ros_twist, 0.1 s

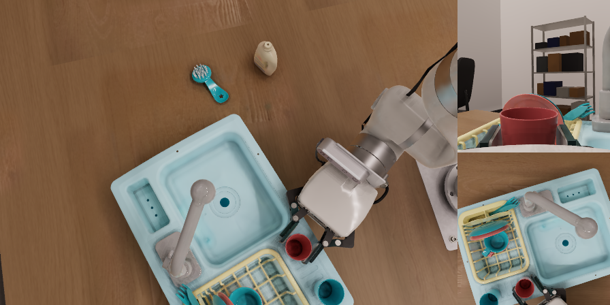R 393 48 130, 77 63 0, 63 -77 0, 40. Camera 504 35 832, -4 -23 -97, -99 17 0

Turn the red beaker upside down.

twist: {linear: {x: 0.001, y: 0.000, z: 0.059}, angular: {x: 0.00, y: 0.00, z: 0.00}}
gripper: {position: 0.000}
